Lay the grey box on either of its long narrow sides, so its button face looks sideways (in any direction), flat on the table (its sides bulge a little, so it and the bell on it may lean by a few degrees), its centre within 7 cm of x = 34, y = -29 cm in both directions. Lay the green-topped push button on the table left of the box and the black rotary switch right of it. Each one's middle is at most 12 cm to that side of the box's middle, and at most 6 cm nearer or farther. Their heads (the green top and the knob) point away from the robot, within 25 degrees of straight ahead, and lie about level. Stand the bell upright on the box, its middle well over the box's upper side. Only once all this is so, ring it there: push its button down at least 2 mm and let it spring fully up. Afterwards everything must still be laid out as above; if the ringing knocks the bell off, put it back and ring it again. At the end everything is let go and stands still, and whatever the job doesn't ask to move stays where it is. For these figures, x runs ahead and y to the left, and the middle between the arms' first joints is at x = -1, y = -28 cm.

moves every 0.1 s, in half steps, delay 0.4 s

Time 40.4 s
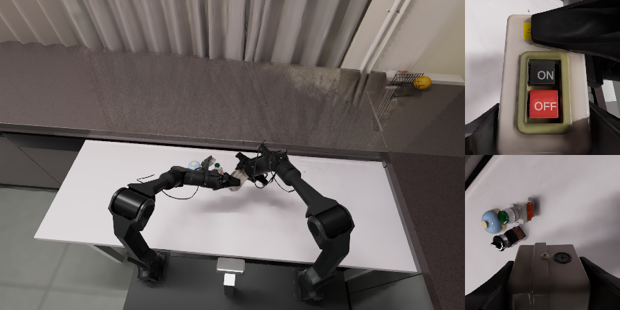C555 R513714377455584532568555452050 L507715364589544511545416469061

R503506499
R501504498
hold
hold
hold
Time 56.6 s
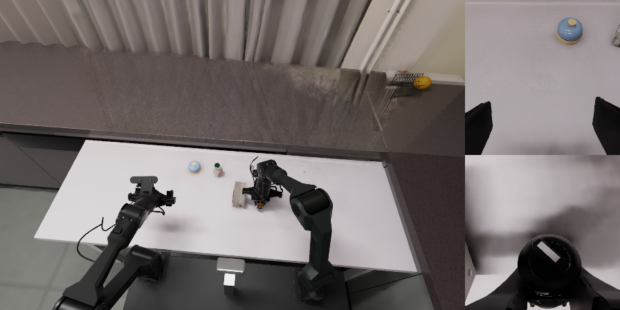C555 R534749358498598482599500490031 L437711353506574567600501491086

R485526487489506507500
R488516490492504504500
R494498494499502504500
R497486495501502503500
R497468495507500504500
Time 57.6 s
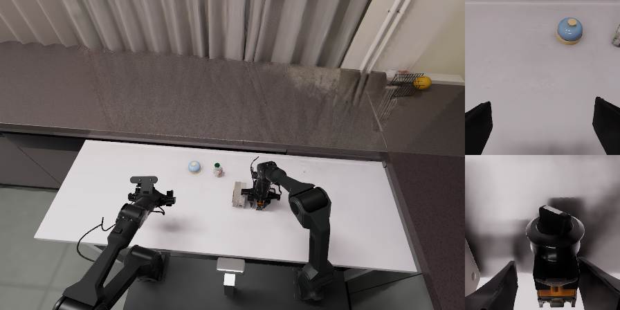C555 R532748357492598481599505486047 L437711353506574567600501491086

R501492496
R501494498
R501494498
R501494498
R499496497
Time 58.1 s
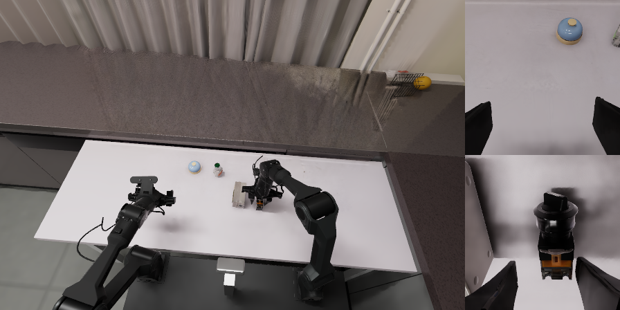C555 R532745357490598485599507486047 L437711353506574567600501491086

R498498499
hold
hold
hold
R506488502506498502500 L508500515506504502500
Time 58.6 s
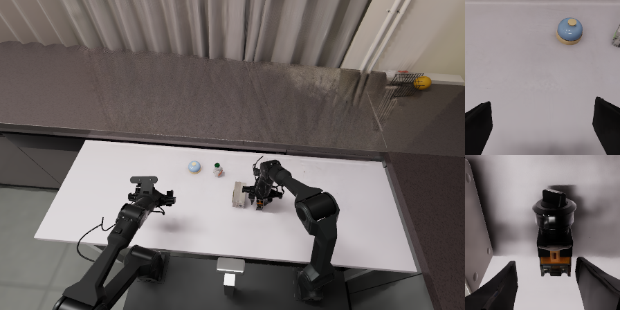C555 R532744357490598485599508486047 L437711353506574567600501491086

R510476501511496504500 L514500530511508504500
R527446502529488507500 L543502564521522507495
R541424503546482508500 L571510594526532510495
R559410498563476507500 L604528609522540505493
R566406496574472505500 L626540612516544497495
R570410491578470500500 L639552603510542488493
R569416486580472494500 L642552600510538482495
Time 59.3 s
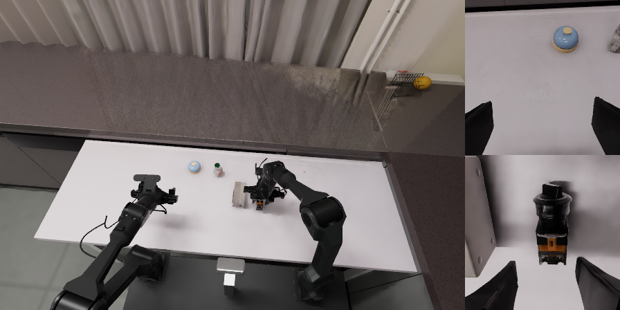C555 R535736355487599496599513492047 L441712360509569572598505482082

R563428487579474489500 L641548591512536481494
R557438487576478486500 L635544583514534481500
R540454498561482488500 L608528562514526483500
R527466507545488489500 L582508545514520488500
R513478519530494493500 L548486528514514490500
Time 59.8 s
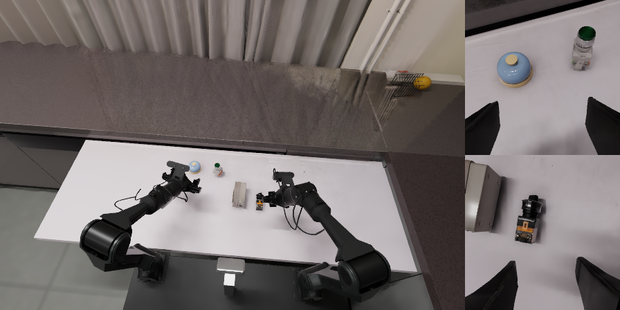C555 R550717347482587545598511519047 L469730381533567566588503453071

R504484527518498497500 L527470519513508492500
R500488532513498498500 L514462515511502491500
R498488533511498499500 L508460515511498491500
R496488532511500499500 L508460515511498491500
R496488532508500501500 L506462514511498491500
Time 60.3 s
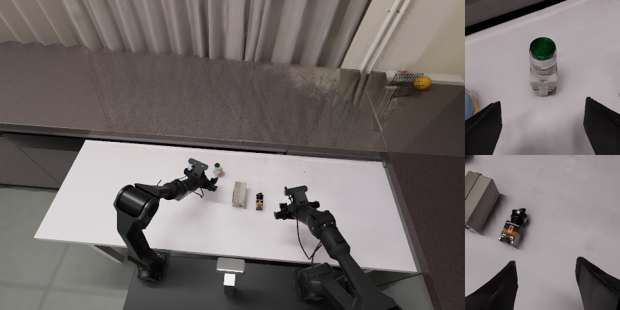C555 R556714343482577561596501527047 L481738386543566562582501443070

R495490528508502502500 L505464512509498492500
R495492522 L503472509506498494500
R498494514 L500480506506498495500
R498494508 L499490504
R499496502 L497496501
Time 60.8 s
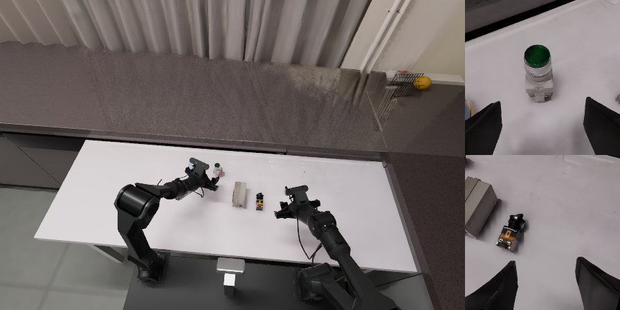C555 R556713345482575563596500528047 L482736387544563563582500443070

hold
hold
hold
hold
hold
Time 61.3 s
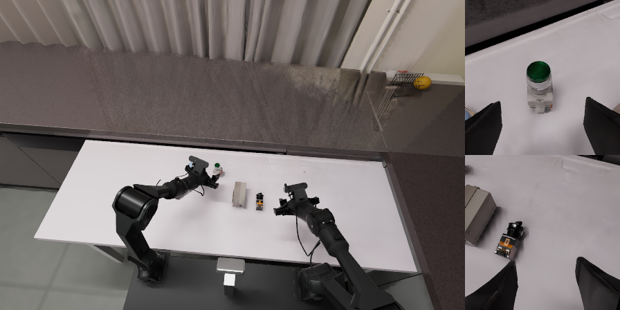C555 R555712347482574564596500527047 L482733388545561565582500443070

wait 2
L503510505
L505516510
L514534523
L520550536497498501500
L525556546
L530556550
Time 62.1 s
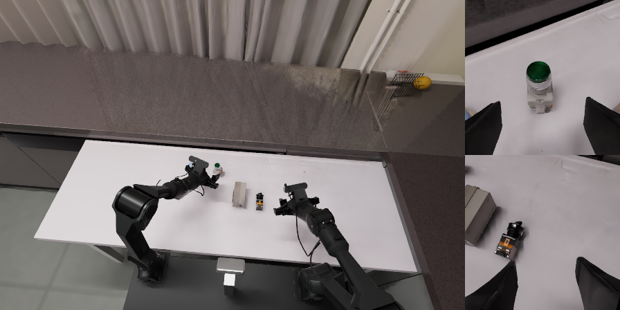C555 R555712347482574564596500527047 L482734388545560566582500443070

L531546541
L531536535
L524520522
L520510517
L516502509
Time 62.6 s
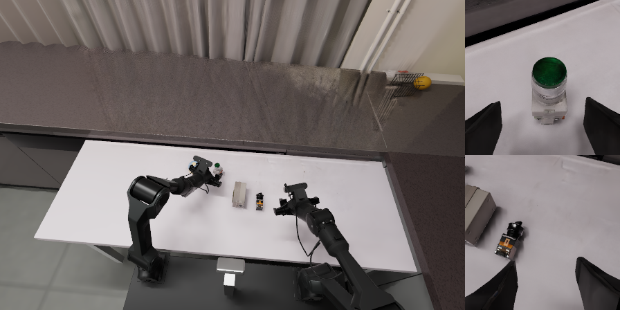C555 R555712347482574564596500527047 L485745396544562565583500445070

L513498506
L512496502503502499460
L512496502503502499460
L512496502503502499460
L510498501503502499464
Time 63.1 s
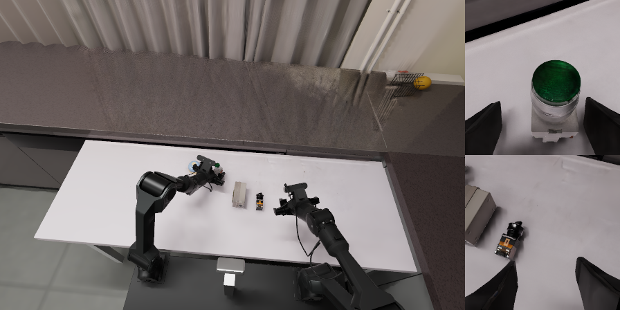C555 R555712347482574564596500527047 L487748399543562565583500445070

L508498502503502499471
L506498502502502501471
L504498501500500500471
L502486501503500499490
L500476500505500497490
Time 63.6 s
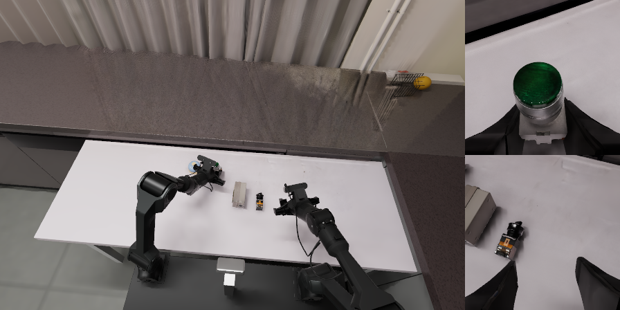C555 R555712347482574564596500527047 L488748399544561566583500445030

L499454502508500496490
L498432499513500494490
L497432497513500494490
L495446494510500495490
L495470494
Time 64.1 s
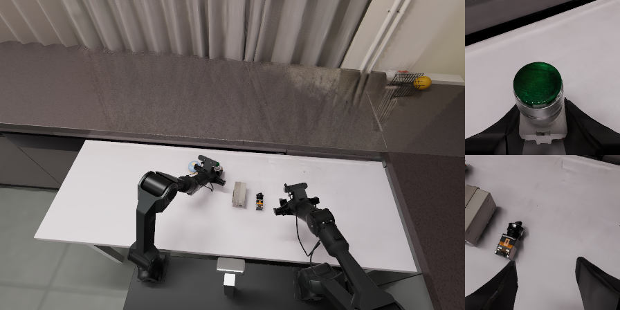C555 R555712347482574564596500527047 L489746400545560566583500444030

L495484496
L497490497
L497490497
L497490497
L497490497
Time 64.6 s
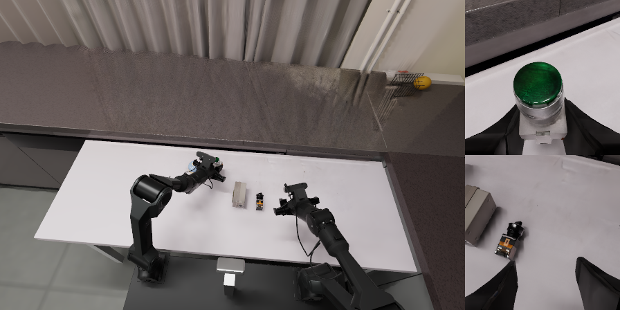C555 R555712347482574564596500527047 L489738400547554570583501444030

L496492499
L498496499
hold
hold
hold
L496502501492494499490
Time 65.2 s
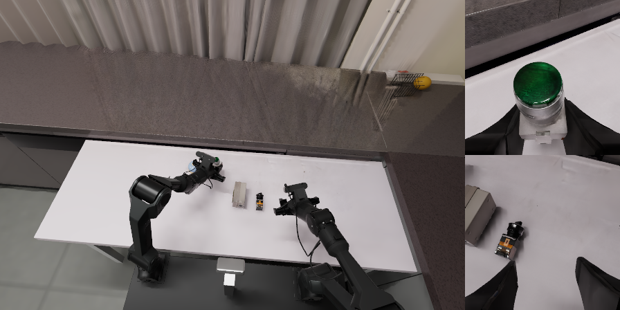C555 R555712347482574564596500527047 L489737399547554570583501444030

L494504500484488499490
L489512488467480504490
L488516479453474508490
L484520457445476520490
L480522443442478530490
L477520419435478534490
L475520402429474532490
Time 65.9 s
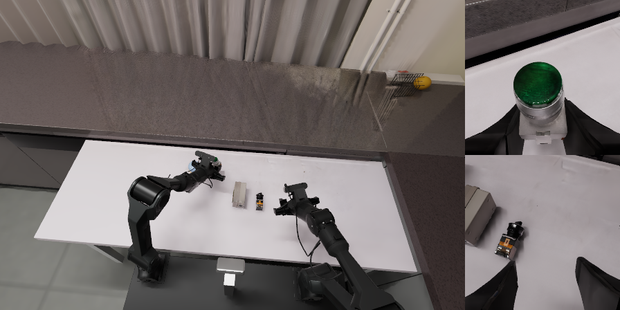C555 R555712347482574564596500527047 L487737398540563566587496451030

L479514376420468527490
L481512355412466525490
L485506342410468526490
L488502334409472528490
L486518361421480531490
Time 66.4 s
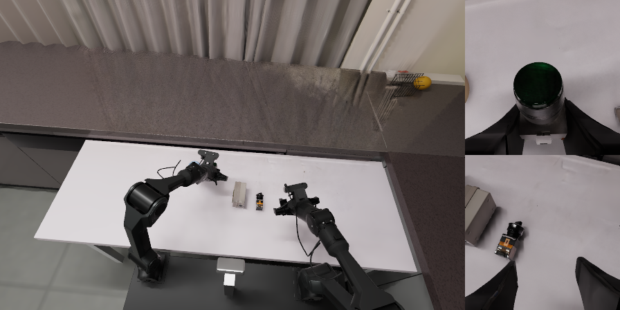C555 R555712347482574564596500527047 L485738385518590540595495468030

L481538389433488533490
L474558423448494532490
L471566445457498530490
L473560460467500525490
L475552467470500522490
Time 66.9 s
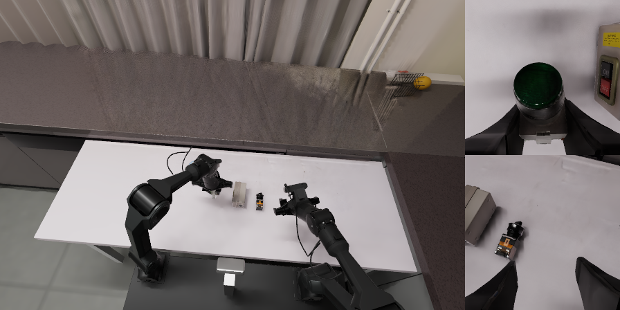C555 R555712347482574564596500527047 L487736363505600498599495488030

L475542473476500517490
L476536478478500516490
L474530475479500514507
L475524473479500514500
L474518469479500514500
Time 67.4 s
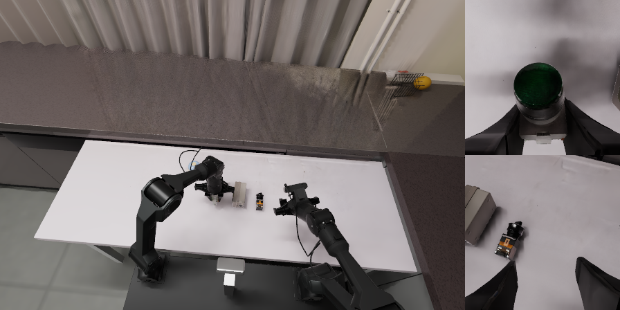C555 R555712347482574564596500527047 L487746362499599488599500489030

L473514466481500515500
L472514464481500515521
L472514464479500514521
L470514463479500514512
L468514461478500516500
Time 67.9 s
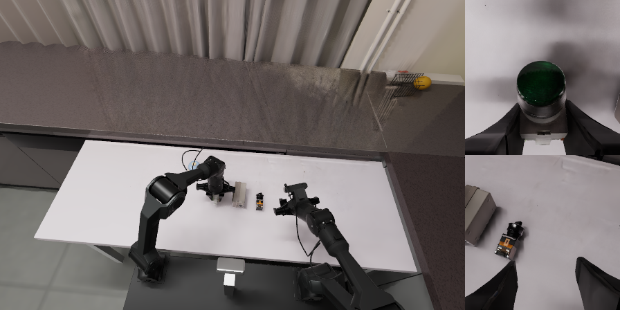C555 R555712347482574564596500527047 L488748364499599488599500489030

L472510462481500515500
L475504467484500512500
L481492475489500507500
L487482481494500505500
L494464487503500499500
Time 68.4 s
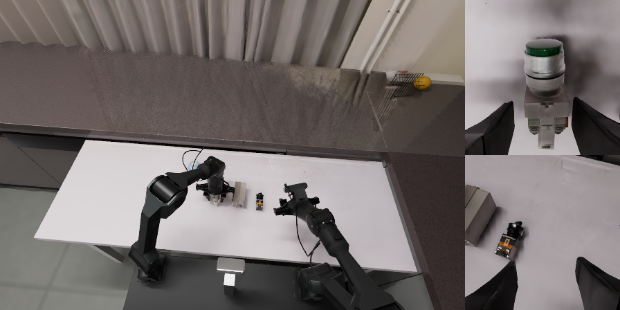C555 R555712347482574564596500527047 L486750362496599484599502489049

L496446492509500492500
L495446494509498492500
L495454494508498494500
L495472494
L495484494
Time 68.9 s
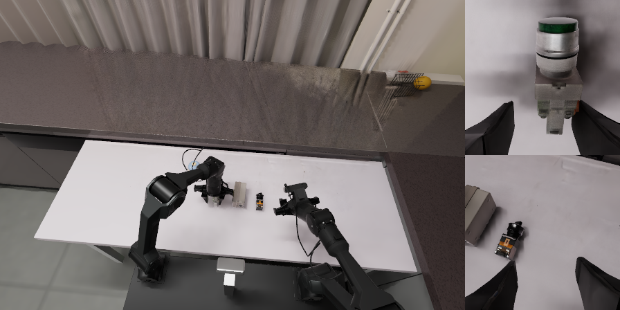C555 R555712347482574564596500527047 L485745360497599485599502488049

L495492494
L495494494
L495494496
L497496497
hold
